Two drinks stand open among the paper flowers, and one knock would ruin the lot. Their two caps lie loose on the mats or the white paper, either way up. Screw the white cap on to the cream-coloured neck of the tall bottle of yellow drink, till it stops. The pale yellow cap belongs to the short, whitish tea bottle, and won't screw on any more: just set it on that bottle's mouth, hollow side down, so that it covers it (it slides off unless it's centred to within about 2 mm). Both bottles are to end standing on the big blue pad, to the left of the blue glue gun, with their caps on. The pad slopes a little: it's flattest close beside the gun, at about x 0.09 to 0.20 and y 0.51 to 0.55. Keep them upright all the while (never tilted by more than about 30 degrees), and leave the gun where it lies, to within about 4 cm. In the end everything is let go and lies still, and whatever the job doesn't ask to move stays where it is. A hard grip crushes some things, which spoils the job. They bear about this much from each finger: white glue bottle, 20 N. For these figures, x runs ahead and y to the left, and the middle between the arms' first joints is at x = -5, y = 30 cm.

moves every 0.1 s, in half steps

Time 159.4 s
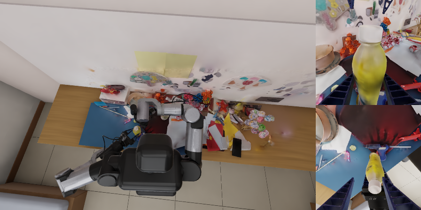C570 R465747306487599504559511420056e543677299 L455771293572517568569495428053e369711214

R492522503524450498500 L418504416508490501490
R492522503526450496500 L418504414508490501490
R492522503526448496500e494518504 L426514423506490500490
R492522503526448496500e500522506 L437524434506492502490
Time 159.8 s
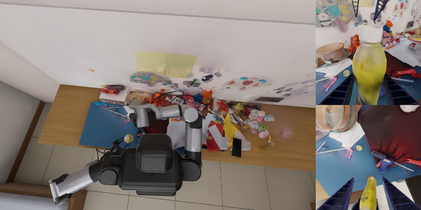C570 R464751308485597519584523451056e541679299 L440771278567511573574499433053e370702208

R492528501524450498500 L457540455
R490530501524450498500 L474554470500498500490
R488548507524450494500 L487554487
R481562513526450494500 L496552494
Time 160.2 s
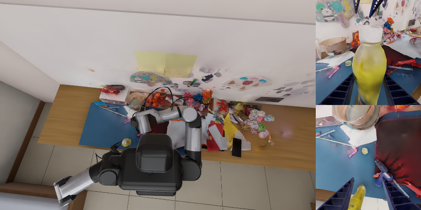C570 R461758310477592531596527491056e541683300 L435781273566510575575500434053e372709205

R475580514526450494500 L498536498
R471588516526452492500 L500524498
R473594516526452492500e478564504 L500514498
R471592520526452492500e484570501 L500510496
